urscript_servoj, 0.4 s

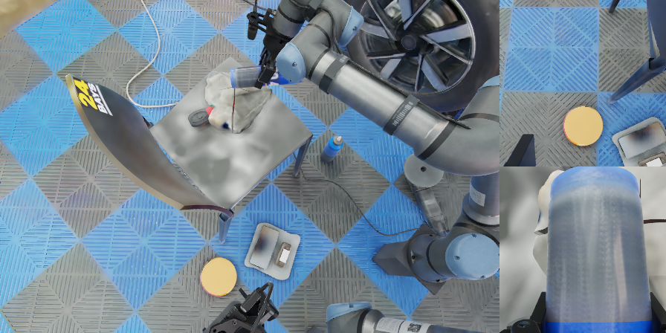R joints -84 -125 -58 -80 116 -33, 759 -178 591, 6 45 -89, 64 -70 -31, 59. L joints -44 -53 -110 -84 71 40, 370 299 756, 49 3 -87, 3 -100 -2, 88. Camera 400 207 1383, 22 -21 -95, -70 -72 0
servoj([-1.4736, -2.1877, -1.0178, -1.4000, 2.0288, -0.5836]) # right
rq_move(83) # right
servoj([-0.7694, -0.9261, -1.9232, -1.4675, 1.2414, 0.6922]) # left
rq_move(0) # left

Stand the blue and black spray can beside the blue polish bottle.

servoj([-1.6435, -2.1479, -1.0115, -1.5099, 2.1046, -0.4320]) # right
rq_move(199) # right
